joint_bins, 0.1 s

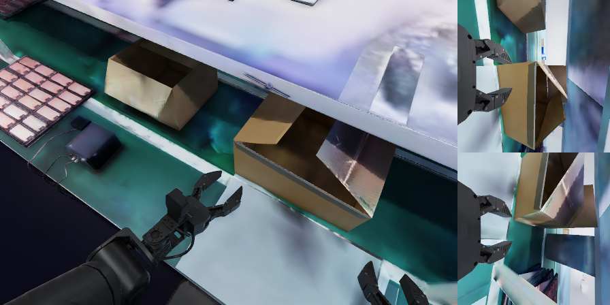R joints 32 -26 -12 -160 -51 60 -28, 377 -218 132, 82 13 -55, 16 -99 1, 71. L joints 46 15 7 -147 16 18 0, 383 215 141, 96 -15 -24, -15 -99 2, 71. Camera 131 66 758, 46 28 -84, 52 -85 0

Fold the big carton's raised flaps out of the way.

121 122 149 129 138 116 121 72 121 130 123 119 128 142 137 72
